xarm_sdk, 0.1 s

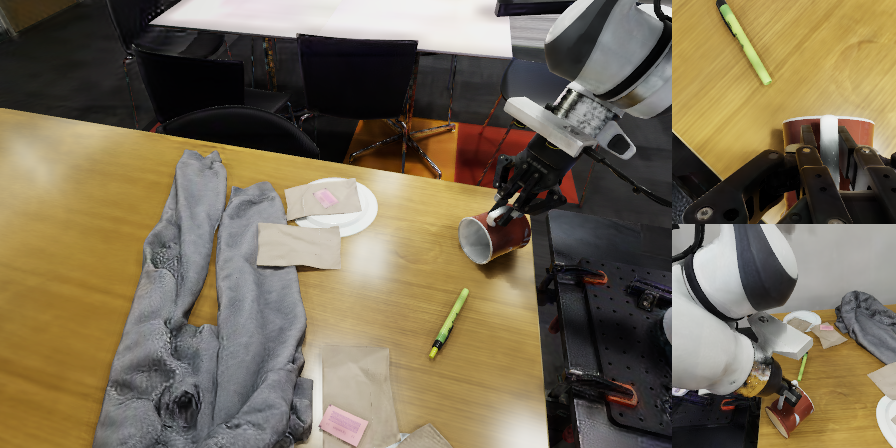R 324 -136 115, 39 35 -85, 65 -76 -1, 21. Camera 475 416 605, 17 -68 -72, -97 -24 0
arm.set_servo_cartesian([323.7, -135.6, 115.1, -179.2, -31.6, 40.0])
arm.set_gripper_position(203)

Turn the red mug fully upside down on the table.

arm.set_servo_cartesian([332.8, -141.6, 118.6, -179.8, -45.3, 40.0])
arm.set_gripper_position(208)
